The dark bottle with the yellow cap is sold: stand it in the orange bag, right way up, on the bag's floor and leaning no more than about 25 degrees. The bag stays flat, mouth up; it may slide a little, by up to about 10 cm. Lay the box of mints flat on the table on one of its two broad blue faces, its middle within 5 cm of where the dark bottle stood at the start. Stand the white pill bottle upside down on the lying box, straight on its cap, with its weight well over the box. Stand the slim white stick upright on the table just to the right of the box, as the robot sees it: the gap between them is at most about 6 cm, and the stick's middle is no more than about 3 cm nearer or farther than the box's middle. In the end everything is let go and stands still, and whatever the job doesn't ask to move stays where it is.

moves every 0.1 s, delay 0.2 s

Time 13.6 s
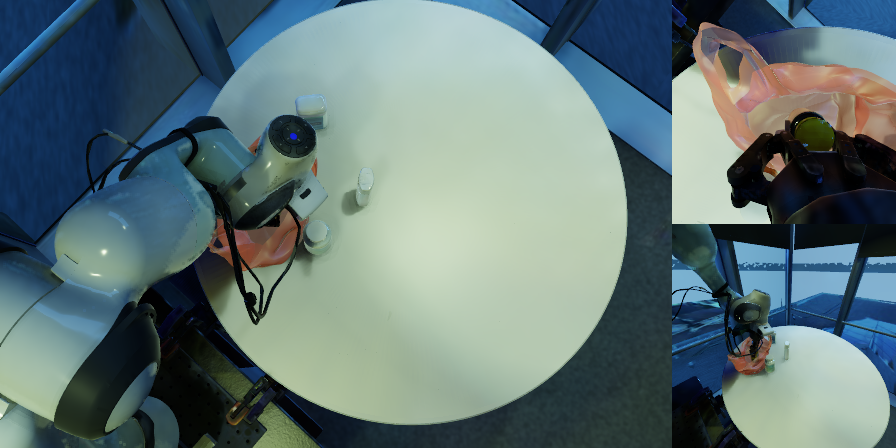C577 R466784325480598499497501600050e434638254

hold
hold
hold
hold
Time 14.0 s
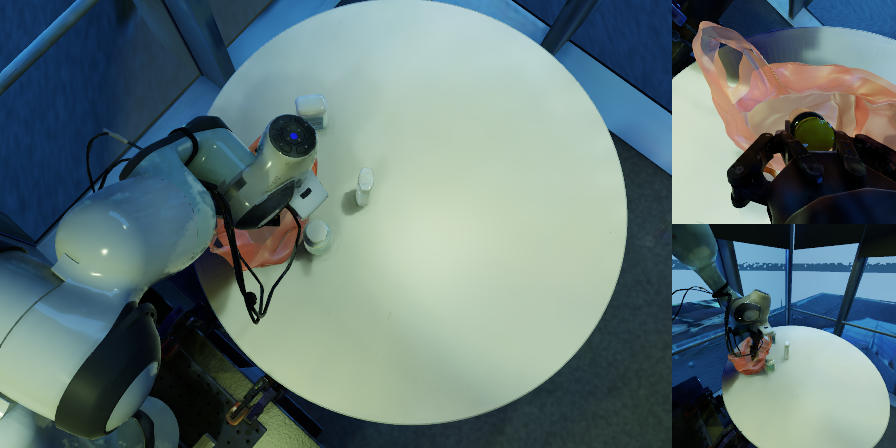C577 R466784325480598499497500600050e434638254

hold
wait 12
R500500498500500500515
R500500498500500500515
R500500498500500500519
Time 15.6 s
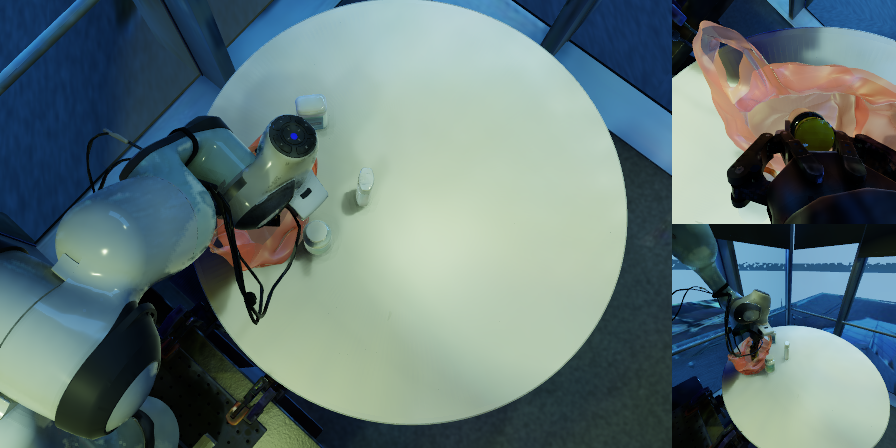C577 R466784325480598499497500600050e434638254

R500499499500500500513
R503491503
R505483505
R506470505
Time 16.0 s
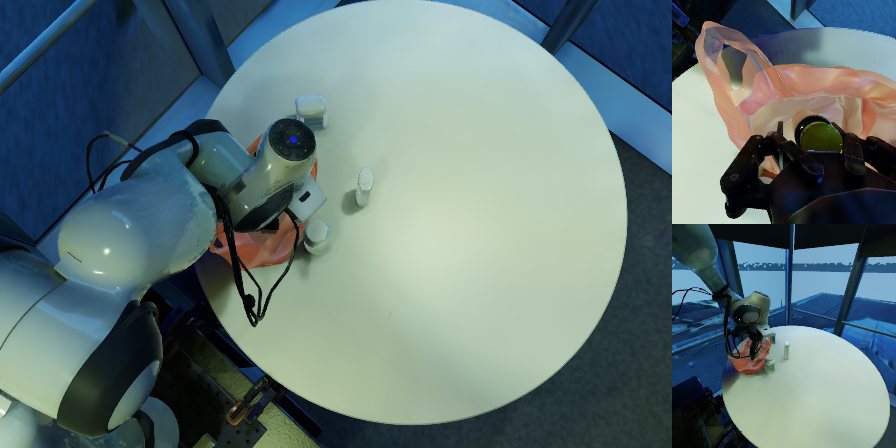C577 R465785324479598498496501600069e434638254

R508458504
R508450504500503499520
R508446504498506498520
R509448507495513496518
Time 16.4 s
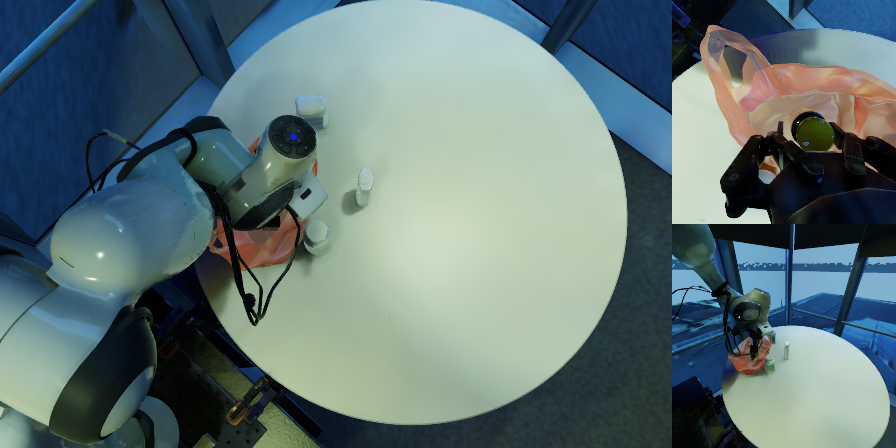C577 R466781325480598500497500600069e433637252

R509450509493519495508
R511455515491523493500
R512460519490526492500
R513465525490527491500
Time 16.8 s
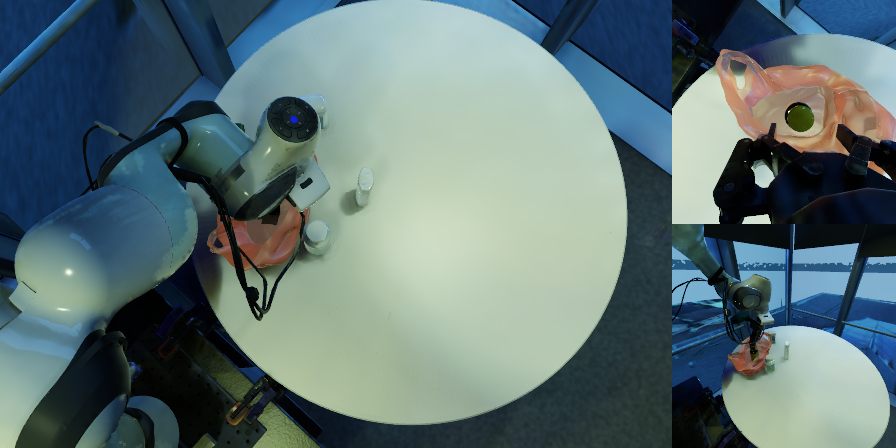C577 R469767328483599500511502599088e429633247

R514470529490528491500
R516475532489528491500
R518481535489528491500
R519487538489529491500
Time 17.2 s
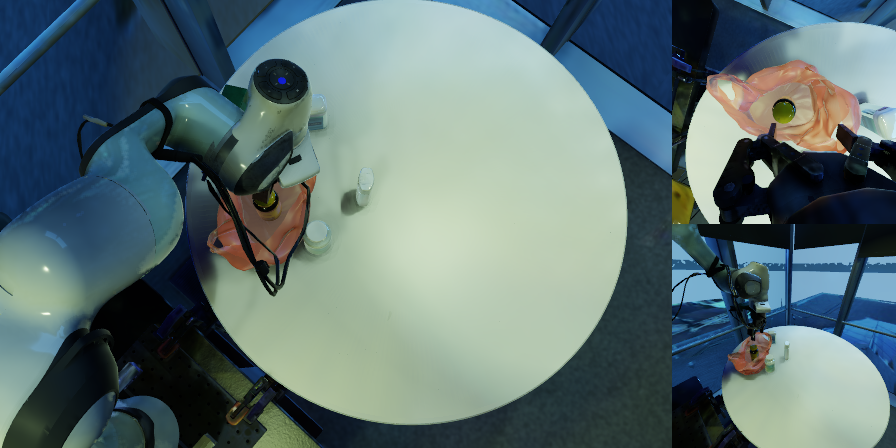C577 R471760334489599497533506594088e427633248

R520492540489529491500
R521495540489529491500
R521496541489529491500
R522497542489529490500
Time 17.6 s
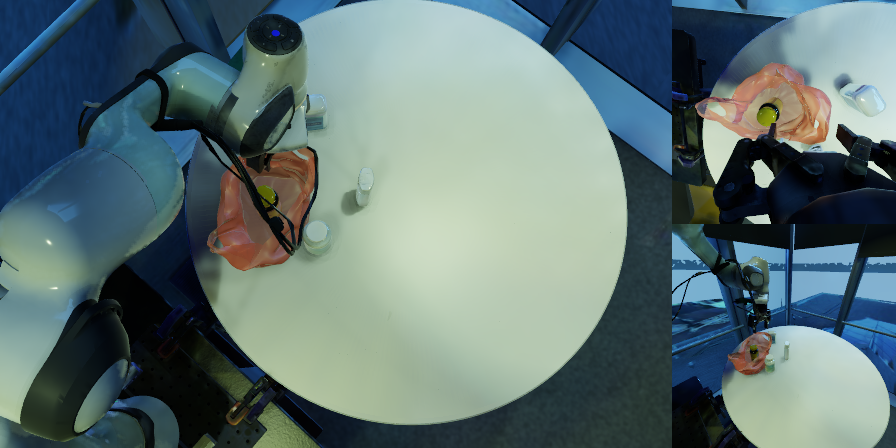C577 R475756345495600491560510579088e428637255

R522498542488529490500
R522500543488529490500
R522502543489528489500
R522505543489528489500
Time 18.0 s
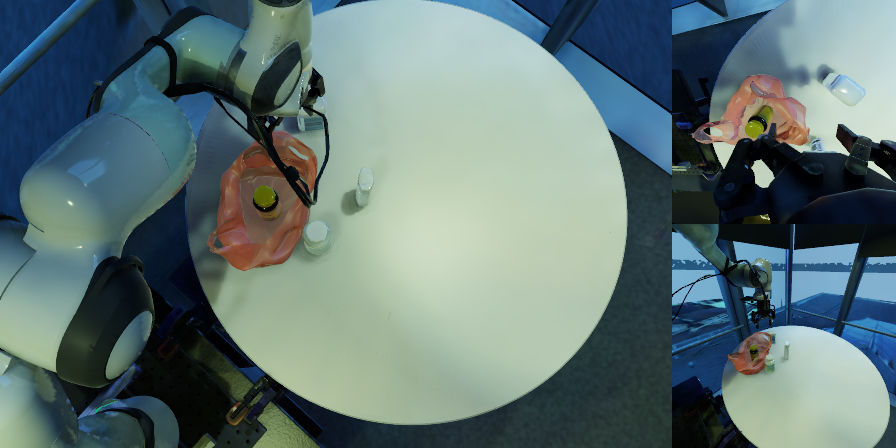C577 R478757355498599484579511560088e431646266

R521508542489528488500
R520512537489527489500
R518513533490525489500
R516513527492522490500
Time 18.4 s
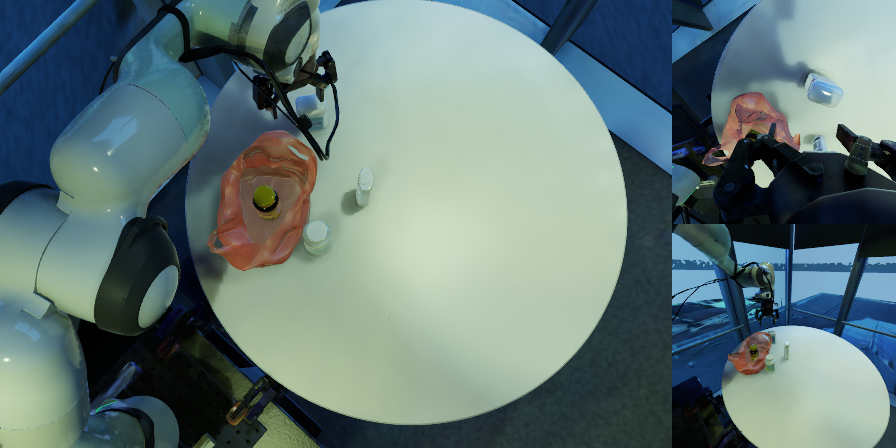C577 R482759364499597477591510539088e433656276

R512507520494515492500
R509505515495512493500
R506502511496511494500
R505501509496510495500
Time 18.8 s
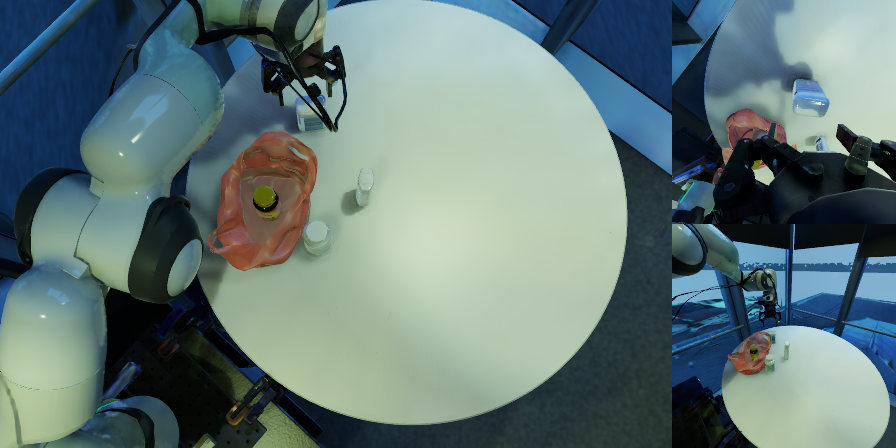C577 R485765370501596471597506523088e435670284

R504501507496510495500
R503502506497510495500
R503501506497509496500
R501500505497508496500
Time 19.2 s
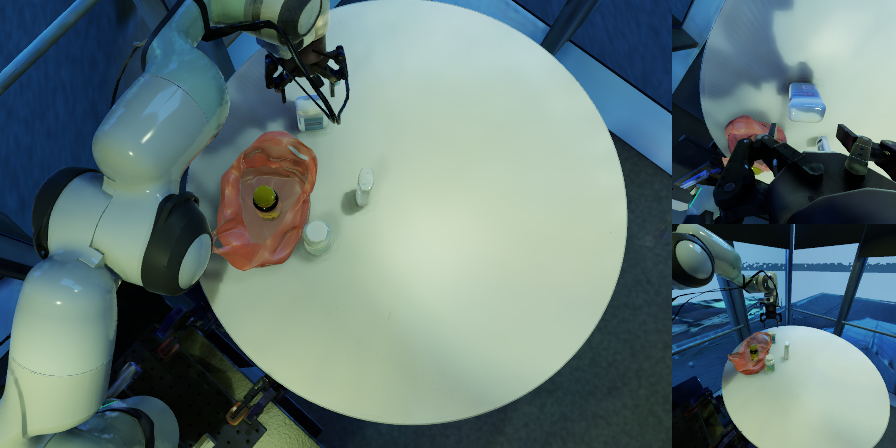C577 R486768372501595468599504516088e436677287

R501499504498507496500e496520508
R501497504498506497500
R500495502498505497500
R499493503498503497500
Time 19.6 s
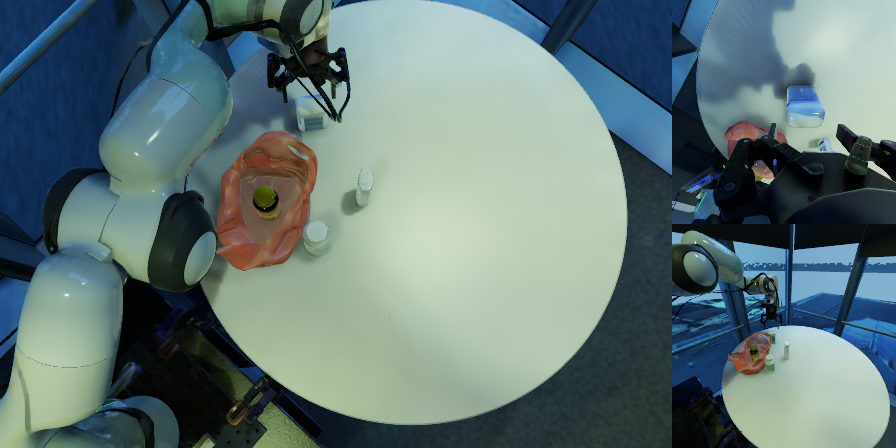C577 R486770373501594467599503511088e436681289

R499492502498503497500
R499492501498503498500
R500492500498503498500
R500493501499503498500
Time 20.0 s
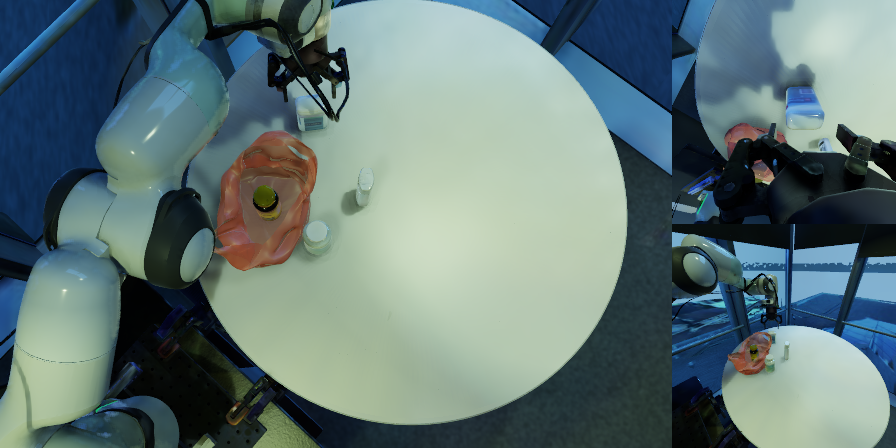C577 R486771373502594467599502510088e436683289

R500496502
R500498501
hold
hold
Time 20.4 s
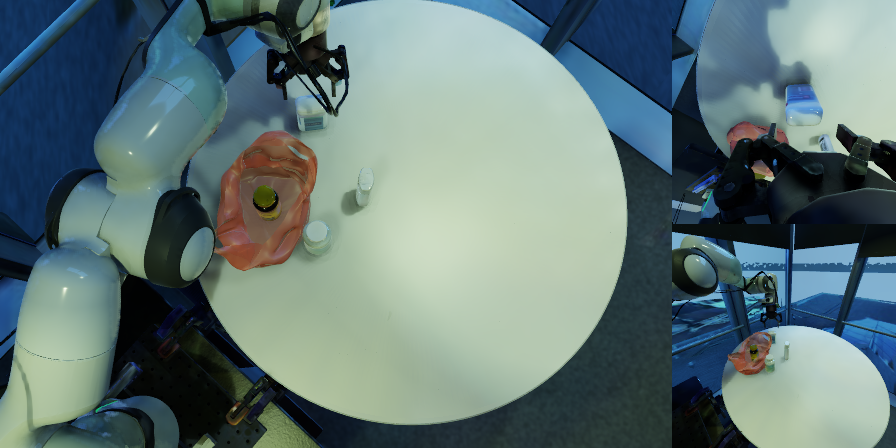C577 R486769373502594466600500508088e435684290

hold
hold
hold
hold
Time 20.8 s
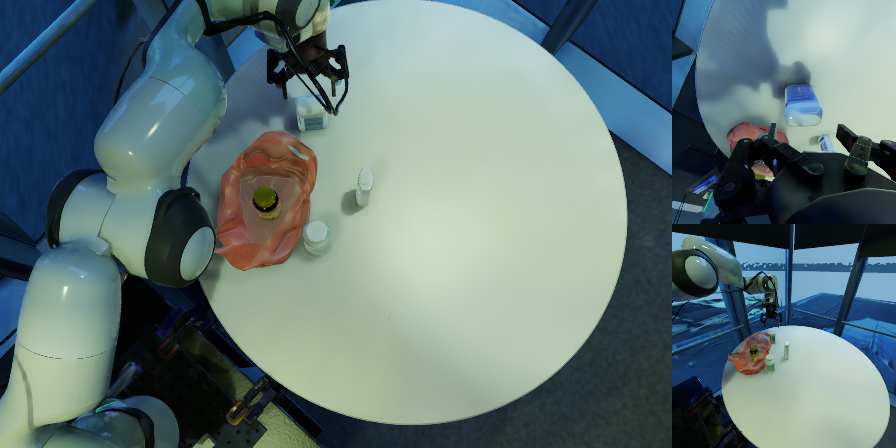C577 R487769373503594465600500507088e435685290

R499505499500498500500
R500510499500497500500
R500523498500495501500
R500531497501494500500
R501532498501494500500
R500530497501495500500
R500525498501495501500
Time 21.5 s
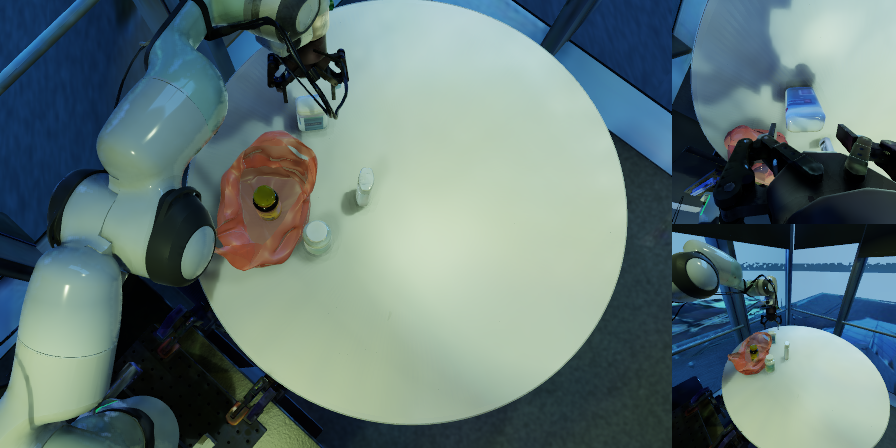C577 R486774373503594465600500508088e435686290

R500520499501496501500
R500517499501496501500
R500513500501496501500e494500502
R500512501501496501500e494500502
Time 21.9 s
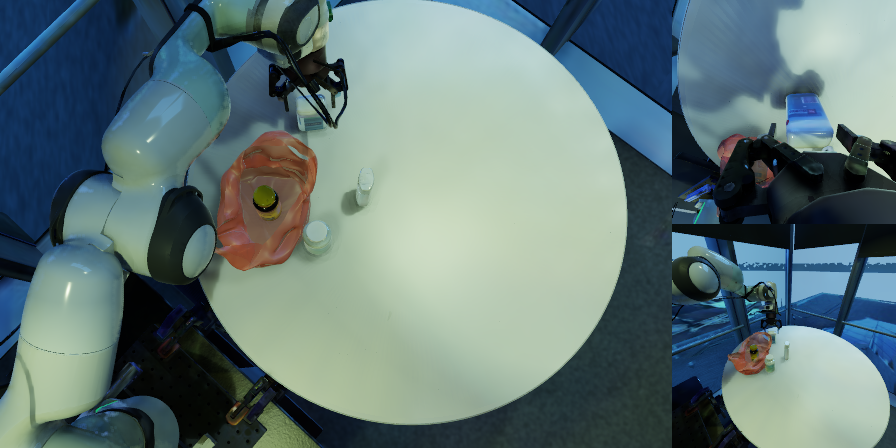C577 R486781372504594465600500509088e435688291

R501511501501496500500
R501512501501496500500
R502510501502496500500
R502509501502496500500
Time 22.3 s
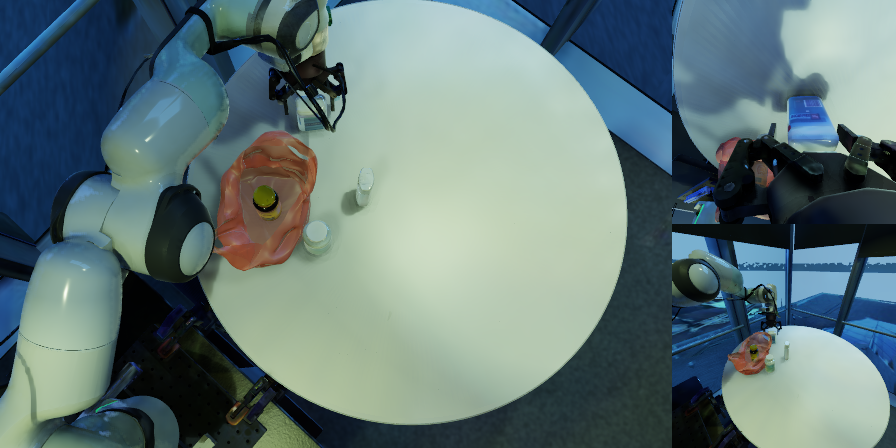C577 R486784372503593464600500510088e434690291

R503508501501497500500
R502506500501497501500
R502505500501497501500
R502504501501497501500
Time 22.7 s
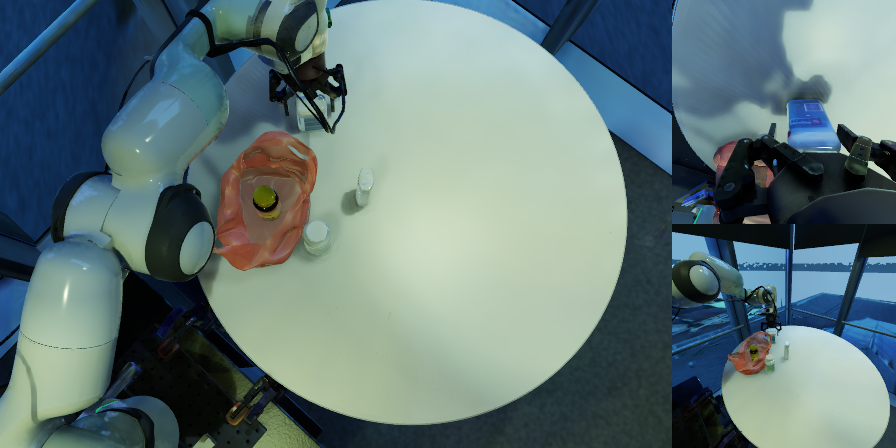C577 R486786372504594465600500510088e434690292

R502503501501496500500
R502503501501496500460e496497501
R502502501501497500460
R501502500501498500460
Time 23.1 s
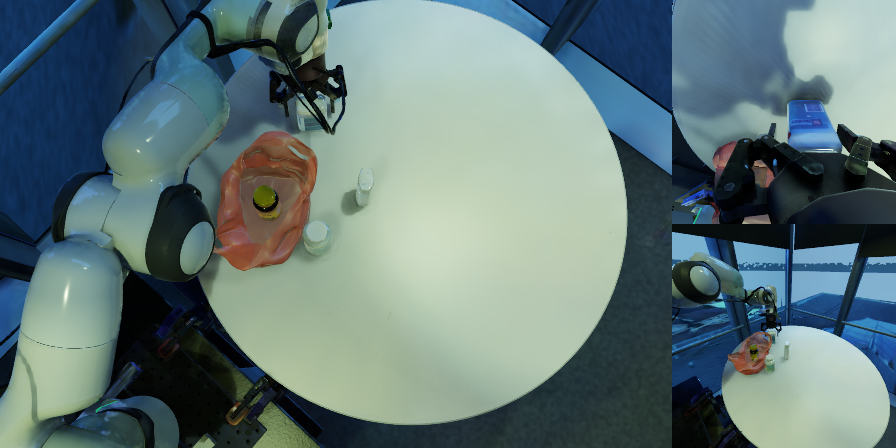C577 R486786372504594465599500511087e434691292

R500502499500499500460
R499501498500500500460
R499501498500500500460
R499501498500500501460
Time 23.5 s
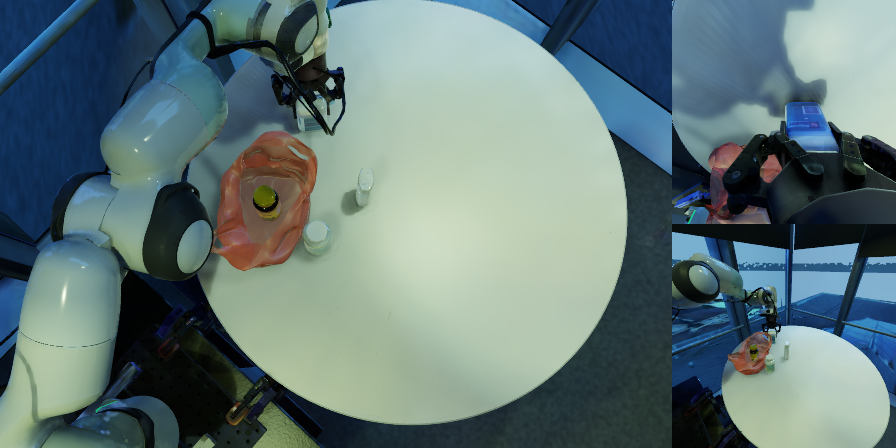C577 R487787373505594466599500513062e434691292

R499501498500500501460
R499501498
R499501498
R499501498
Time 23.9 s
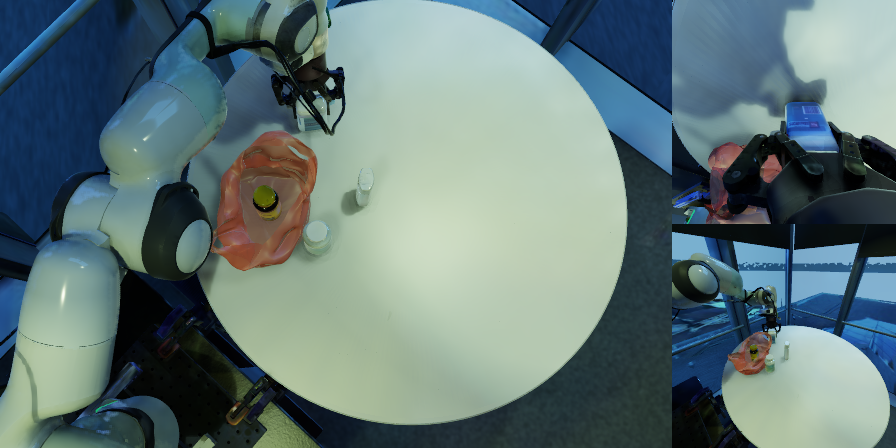C577 R487786373505594466599500513062e433691292

R499501498
R499501498
R498501498
R498501498
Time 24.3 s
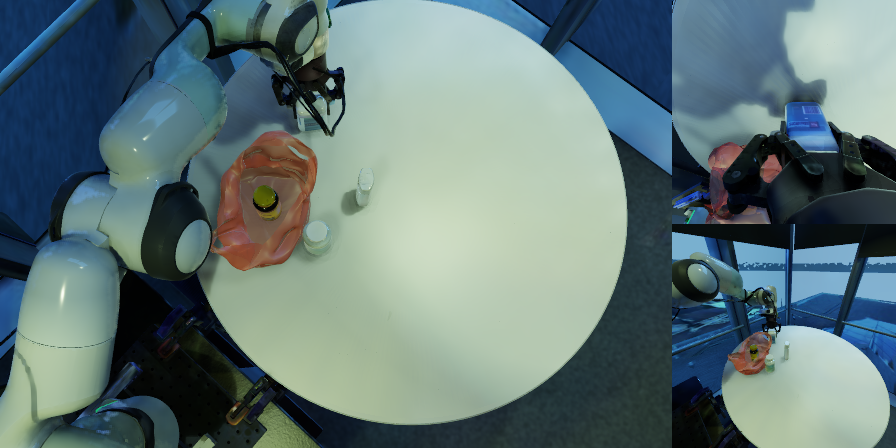C577 R487786373504594466599500513062e433690292

R498501498
R498501498
R498501498
R499501498
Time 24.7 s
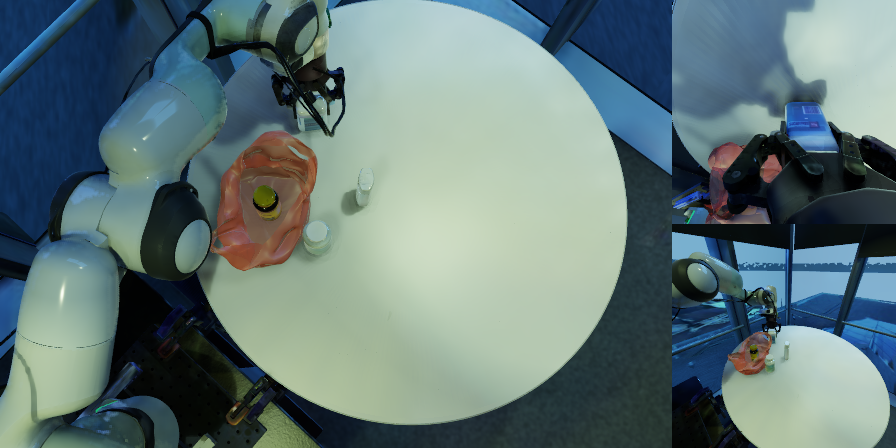C577 R487786373504594467599500513062e433689292

R499501498
R498495498
R499490498
R498477498500500501490
R498463499501499501490
R498449500504497503490
R498439501507495505490
R497434499509494507490
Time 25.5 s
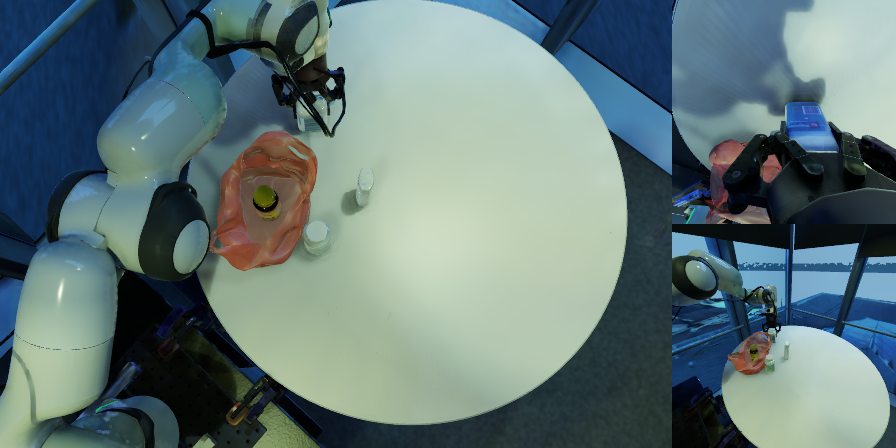C577 R487784373504594467599501514062e433687291

R497435497511493509490
R499438490512493510490
R500442484513492510490
R502448476513492510490
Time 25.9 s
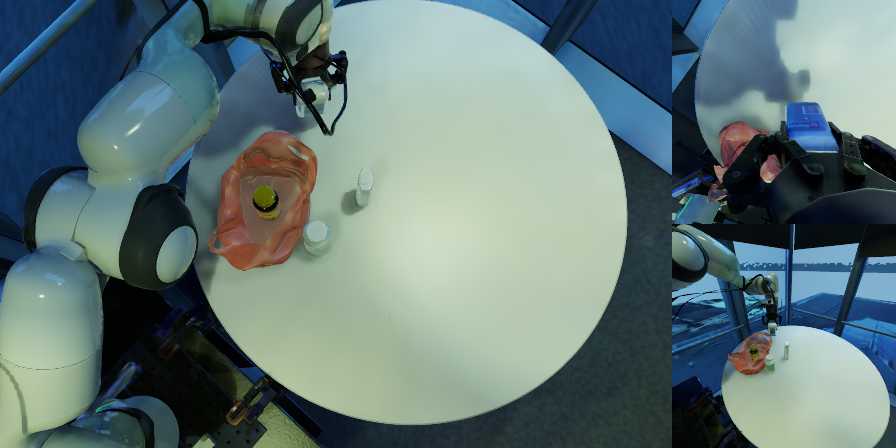C577 R487768373500597475598505520062e432674287

R502452470513492511490
R502457464513492511490
R503462460513492510490
R504467457513492510490
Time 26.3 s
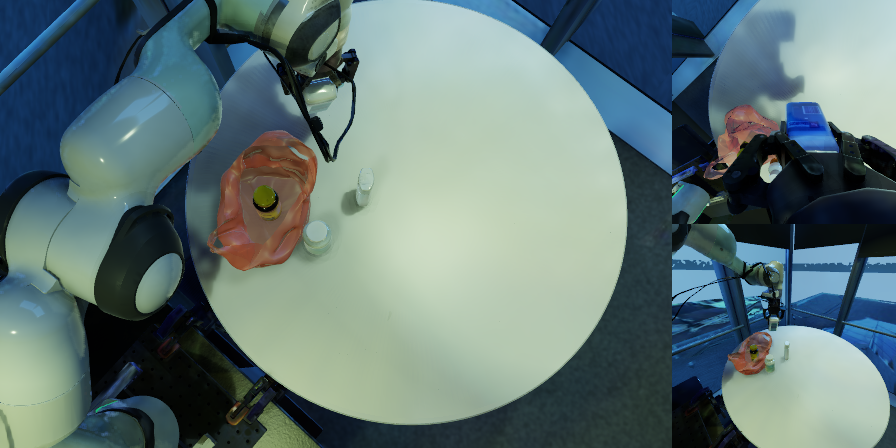C577 R490756367492599486595511529062e433660278

R505471456514491509490
R506475456514491509490
R507478456514491509490
R508479457514491509490
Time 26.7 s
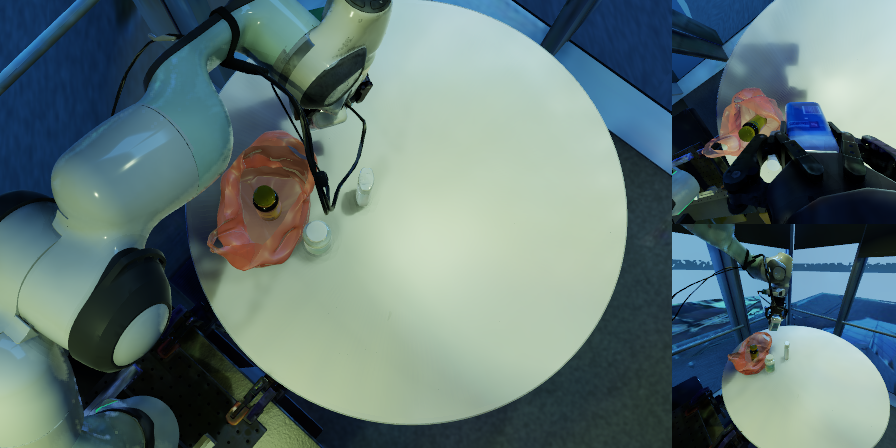C577 R494750354483598496591517538062e434648267

R509480458514492508490
R510482460514492508490
R511484460514492507490
R512486461514491507490
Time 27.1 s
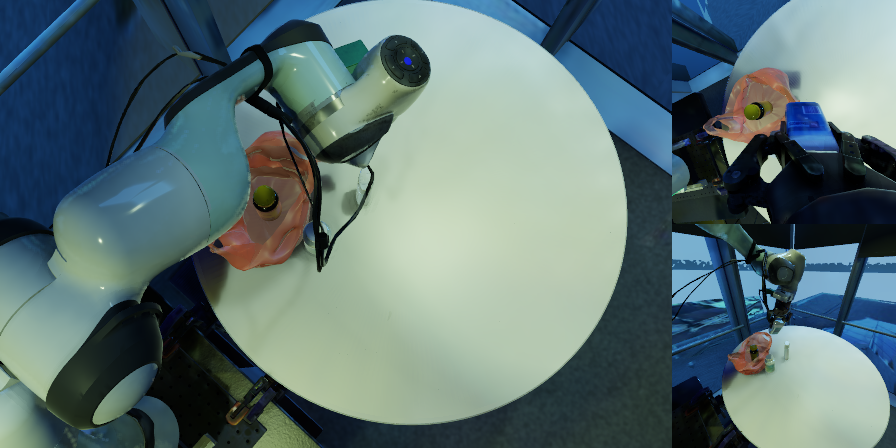C577 R497748337471596507585522548062e436640256

R513488461514491507490
R513490462514491508490
R513491462514491509490
R514493462513491509490
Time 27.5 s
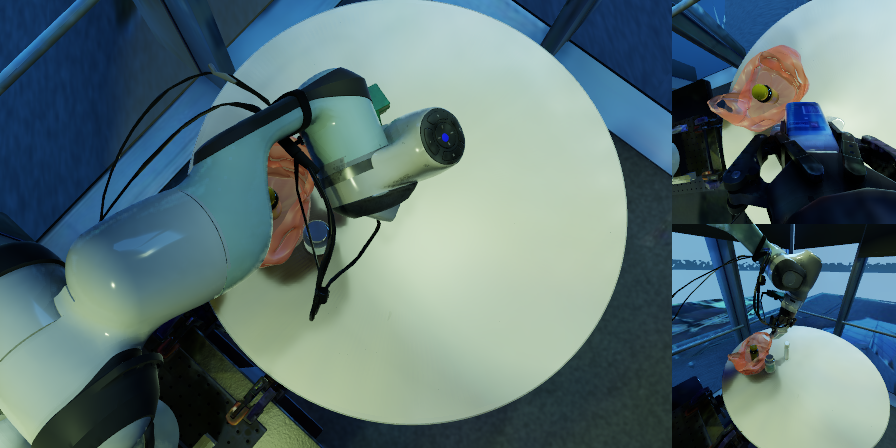C577 R501749325464592515580521557062e438637249

R515495462513491509490
R516498463513491509490
R517502464513491509490
R518507466513491509490
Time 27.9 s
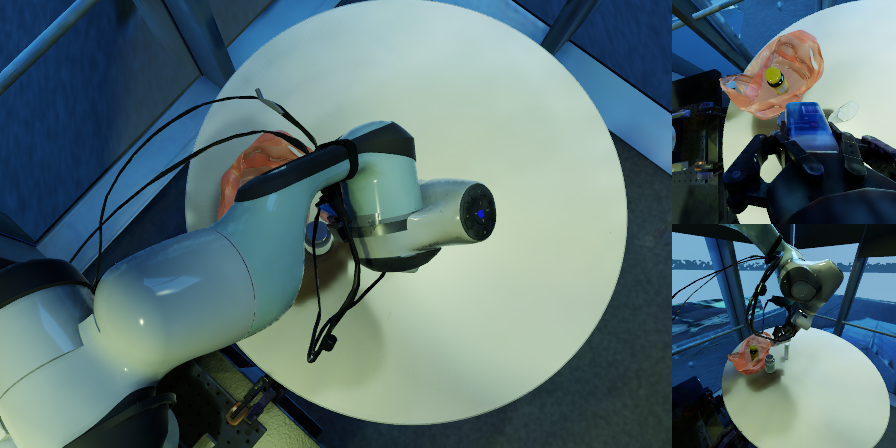C577 R503751312455586524573521565062e442637245

R520511467513490509490
R521514468512490509490
R522515469512490509490
R525515471512490509490
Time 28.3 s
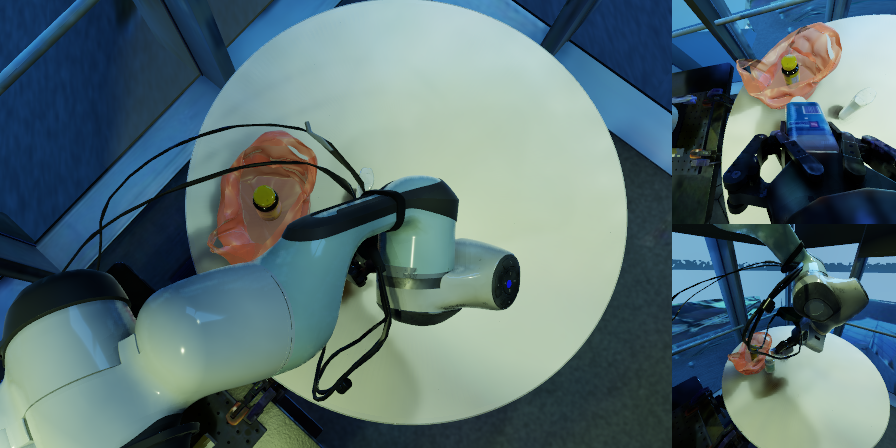C577 R506757297444577531565517574062e449639242

R527516471512490510490
R529516471512490510490
R529518470513490510490
R530519470513489510490
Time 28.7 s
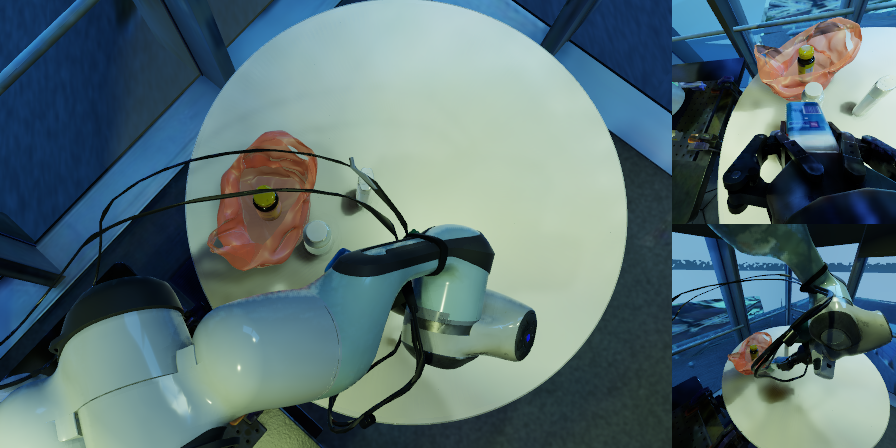C577 R508763287436569534558514580062e457645241

R529520470513489510490
R529522470512489510490
R528523469512489510490
R527526469511488509490
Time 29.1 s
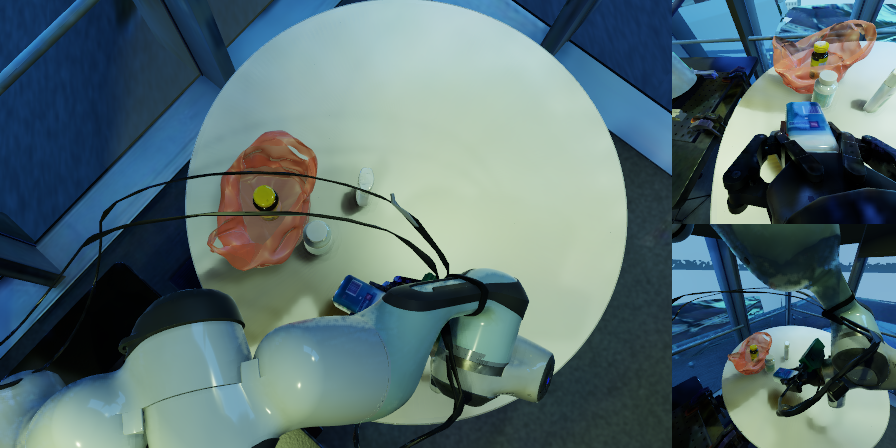C577 R511770276428559537551508586062e469655239

R526527469510488509490
R523519477506490507490
R520519483504492505490
R518517488502493503490
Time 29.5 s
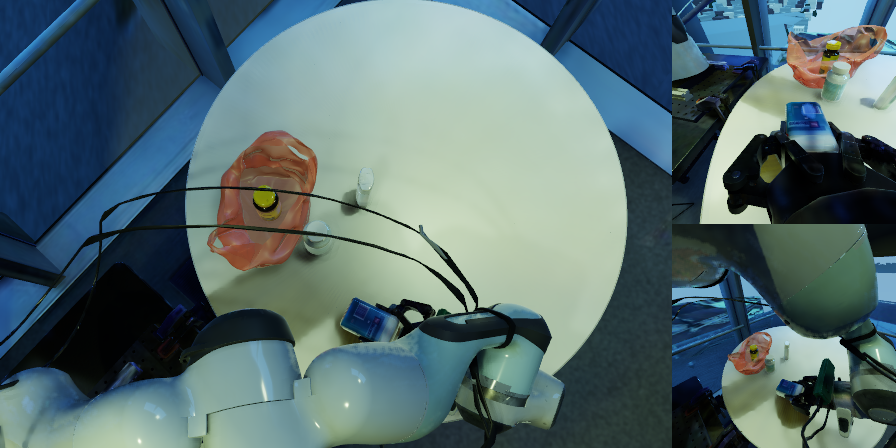C577 R515780266421547539544501590062e480669235

R516514490501493502490
R514510491500494502490
R513508492500495502490
R512506493499495502490
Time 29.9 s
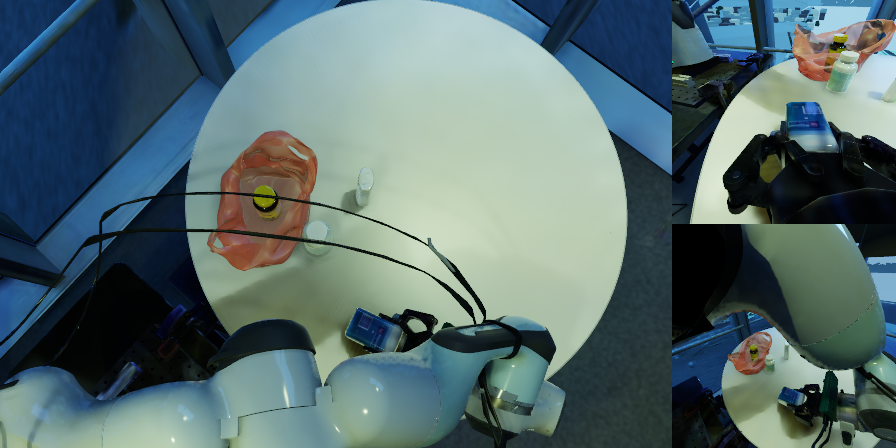C577 R517787264419545538542499591062e484677234

R512504494499495502490
R511503495499496502490
R511501495499496502490
R510501495500496502490
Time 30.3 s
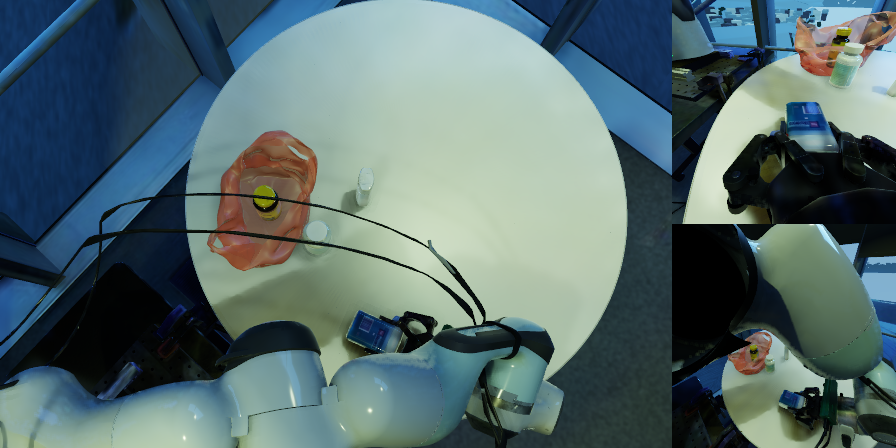C577 R517791264419545538542499591062e485681234

R510502495500496502490
R511501495499496501490
R510501495499496501490
R510501495499496501490
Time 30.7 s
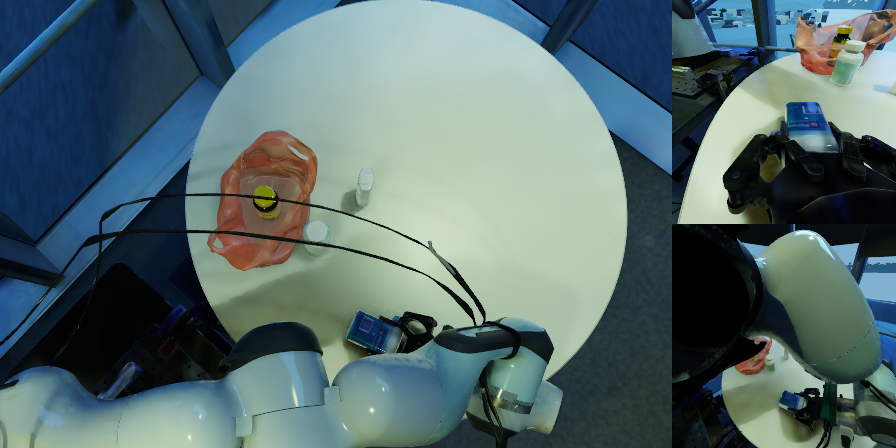C577 R517792264418544538541499591062e486683234

R510501495499496500490
R510501495499496500490
R510501495499497500490
R511501496498497500490
R512500497
